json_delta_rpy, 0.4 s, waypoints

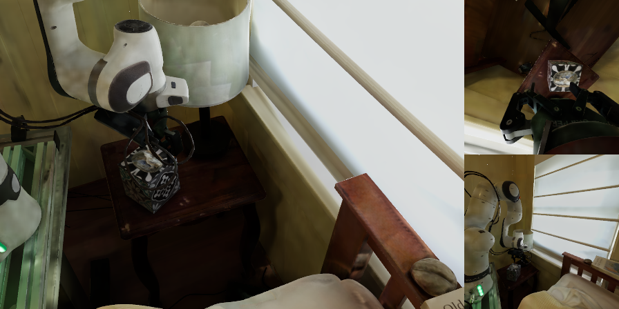R 309 171 -68, 0 0 -100, -68 73 0, 88. Camera 336 -569 682, 14 68 -72, 98 -21 0

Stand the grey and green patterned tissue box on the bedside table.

{"arm": {"position": {"x": 0.3, "y": 0.9, "z": -2.1}, "rotation": {"roll": -0.1, "pitch": 0.1, "yaw": 0.0}}}
